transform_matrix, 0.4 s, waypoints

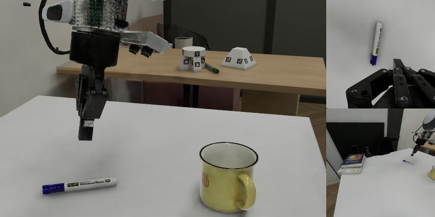R 609 -60 121, 9 22 -97, -59 80 13, 3. Camera 350 469 381, 22 -91 -35, -97 -24 0
matrix: -0.804 -0.588 0.085 0.609 -0.561 0.798 0.220 -0.060 -0.197 0.129 -0.972 0.121; gripper: 0.003

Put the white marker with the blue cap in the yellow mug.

matrix: -0.849 -0.526 -0.044 0.632 -0.528 0.846 0.070 -0.070 0.001 0.083 -0.997 0.106; gripper: 0.064
